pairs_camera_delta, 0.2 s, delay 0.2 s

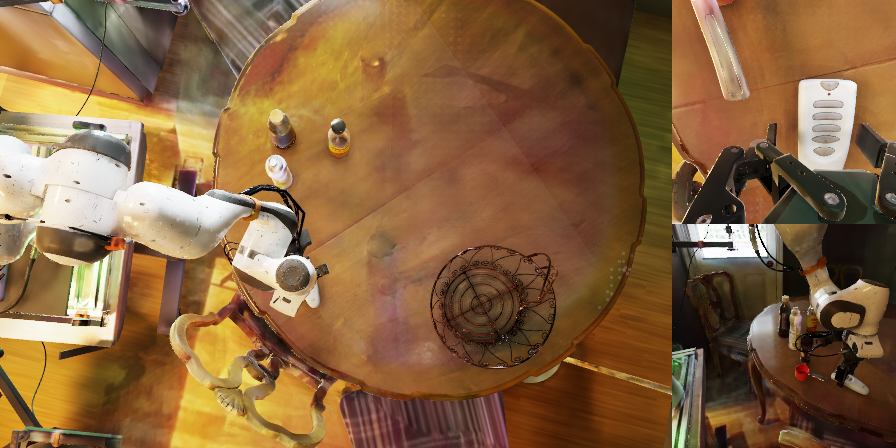R -87 144 1418, -1 11 99, 94 -33 4, 78. Camera 1444, 0 -12 -99

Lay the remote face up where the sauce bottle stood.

position x=+5 y=+1 z=+4 rotation rx=-0.3 ry=+0.2 rz=+1.0 grip=-40
